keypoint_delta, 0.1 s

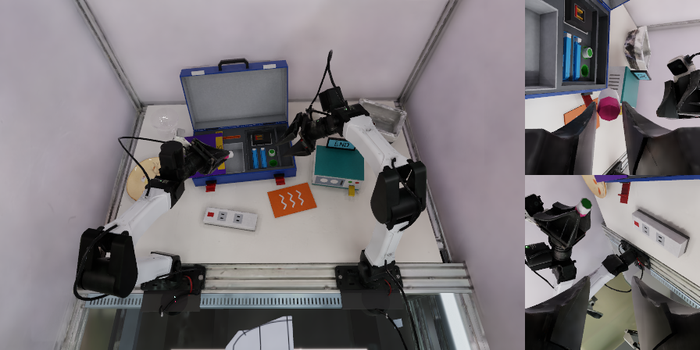R 45 731 521, -83 56 9, 51 81 -29, 40. L -151 774 525, 52 35 78, 45 -89 10, 23. Camera 962, -2 86 50, 100 3 0

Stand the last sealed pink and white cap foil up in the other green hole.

R476507520487462493475474480 L525492501490465509516427520
